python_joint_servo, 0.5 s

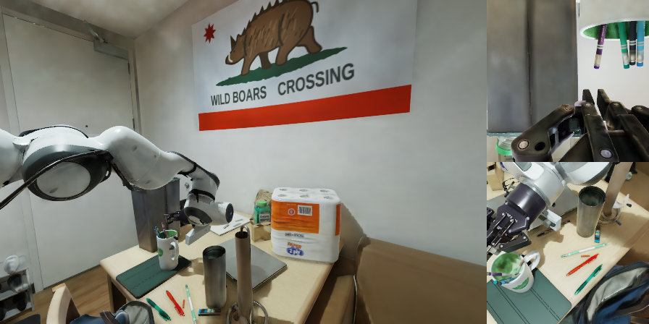R joints -24 48 25 -88 55 96 -132, 623 201 236, -22 95 -21, -97 -22 1, 14. Camera 224 -624 575, 74 66 -11, 67 -75 -2
arm.servo_j([-0.412, 0.834, 0.428, -1.540, 0.952, 1.667, -2.307])
arm.gripper.move(0.014)

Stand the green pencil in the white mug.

arm.servo_j([-0.373, 0.507, 0.372, -1.819, 0.850, 1.975, -2.198])
